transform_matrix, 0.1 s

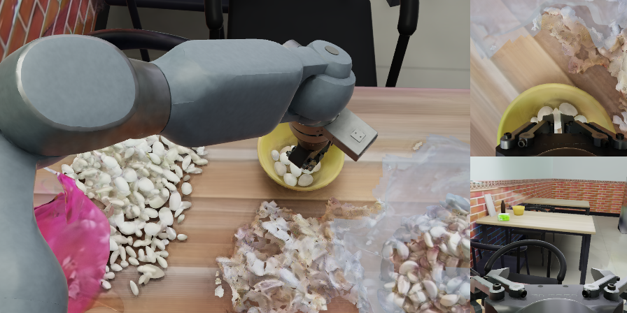R 423 -323 310, 93 28 -24, 29 -96 2, 103. L 573 -21 54, 13 -9 -99, -81 57 -16, 10. Camera 105 50 945, 46 6 -88, 13 -99 0
right matrix: 0.226 0.293 0.929 0.423 0.090 -0.956 0.280 -0.323 0.970 0.020 -0.243 0.310; gripper: 0.103
left matrix: -0.577 -0.806 0.130 0.573 -0.816 0.570 -0.089 -0.021 -0.002 -0.158 -0.987 0.054; gripper: 0.010

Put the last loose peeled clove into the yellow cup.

left matrix: -0.576 -0.807 0.131 0.573 -0.817 0.569 -0.088 -0.020 -0.003 -0.158 -0.987 0.055; gripper: 0.031
